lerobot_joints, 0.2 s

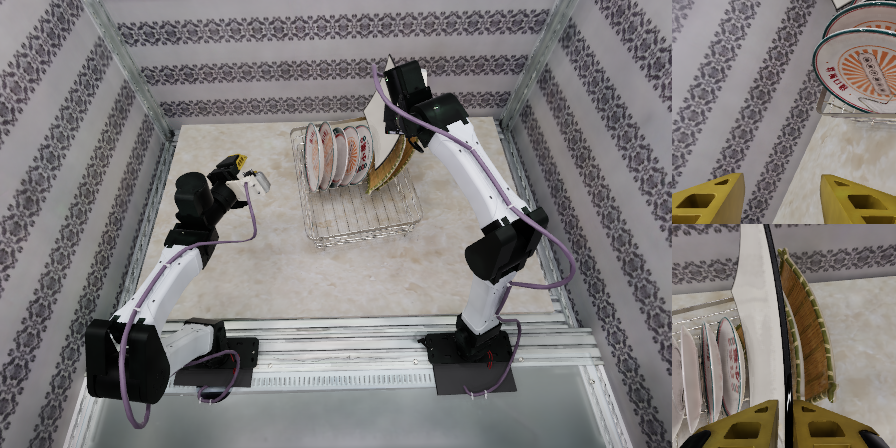R joints 25 104 118 -59 24 22, 447 -157 330, 75 -8 -66, -10 -99 0, 4. L joints -5 61 38 15 17 61, 363 209 269, 90 -40 -16, -34 -41 -85, 36. Camera -196 -2 939, 51 1 -86, -2 -100 -2
{"right_j1.pos": 25.1, "right_j2.pos": 104.0, "right_j3.pos": 118.3, "right_j4.pos": -59.4, "right_j5.pos": 23.7, "right_j6.pos": 21.7, "right_grip.pos": 5, "left_j1.pos": -5.0, "left_j2.pos": 61.5, "left_j3.pos": 37.6, "left_j4.pos": 14.5, "left_j5.pos": 16.7, "left_j6.pos": 61.4, "left_grip.pos": 39}

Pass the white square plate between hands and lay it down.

{"right_j1.pos": 25.0, "right_j2.pos": 101.5, "right_j3.pos": 119.7, "right_j4.pos": -56.8, "right_j5.pos": 24.5, "right_j6.pos": 22.5, "right_grip.pos": 0, "left_j1.pos": -7.2, "left_j2.pos": 62.7, "left_j3.pos": 54.8, "left_j4.pos": -7.7, "left_j5.pos": 27.2, "left_j6.pos": 85.7, "left_grip.pos": 38}
